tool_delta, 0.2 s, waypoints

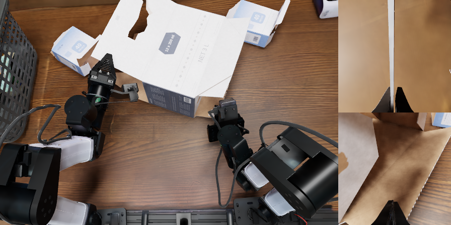R 86 818 293, -20 40 89, 98 5 20, 0. L -213 669 393, 19 -5 98, -35 93 11, 2. Camera 870, -7 94 33, 100 7 0

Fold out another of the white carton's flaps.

R479499502514490488500 L500499505500501500498
